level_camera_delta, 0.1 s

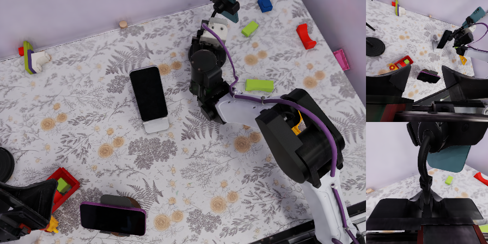R 75 682 496, 18 4 98, 98 2 -18, 17. L -263 507 62, 9 45 89, 89 -43 13, 89. Camera 772, 0 94 34, 100 0 0

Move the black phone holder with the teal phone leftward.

R499509498497500500483 L500500500
